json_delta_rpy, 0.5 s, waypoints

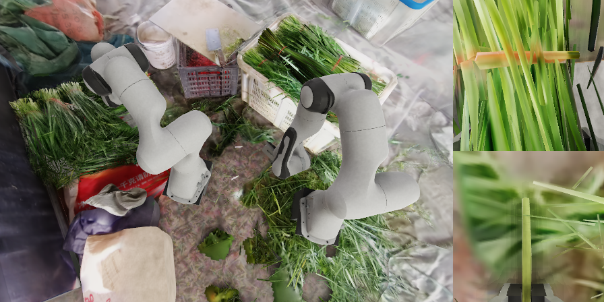R 207 -91 12, -15 9 -98, -51 -86 0, 7. L 364 829 48, 5 5 -100, -70 -71 -6, 69. Camera -208 81 1160, 34 9 -94, 28 -96 1

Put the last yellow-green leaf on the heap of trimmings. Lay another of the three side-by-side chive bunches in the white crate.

{"right": {"position": {"x": 0.2, "y": -0.4, "z": 0.0}, "grip": 0.12}, "left": {"rotation": {"roll": -0.1, "pitch": 0.1, "yaw": 0.0}, "grip": 0.73}}
